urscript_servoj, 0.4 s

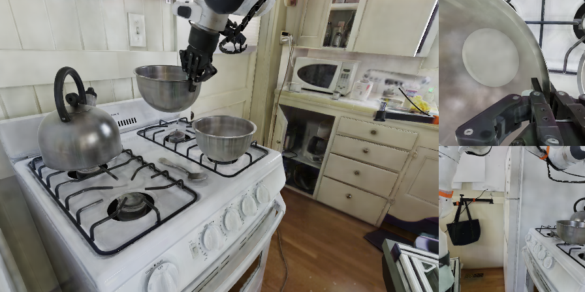R joints -21 21 6 -85 -3 126 -87, 726 -209 205, 33 -10 -94, -89 29 -35, 8. Camera 400 379 330, 33 -84 -42, -92 -38 4
servoj([-0.3645, 0.3597, 0.1039, -1.4879, -0.0594, 2.1923, -1.5177])
rq_move(231)

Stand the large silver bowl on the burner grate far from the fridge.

servoj([-0.3846, 0.5312, 0.0698, -1.2888, -0.0592, 2.1718, -1.4666])
rq_move(255)
